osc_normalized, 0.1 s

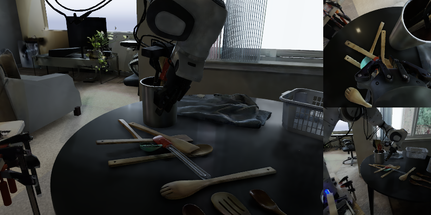R 617 -45 107, -25 39 -88, 85 53 0, 34. Camera 417 -732 373, 26 90 -34, 96 -27 0

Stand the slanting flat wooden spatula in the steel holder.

[-0.003, 0.011, -0.004, 0.001, -0.001, -0.008, 0.23]
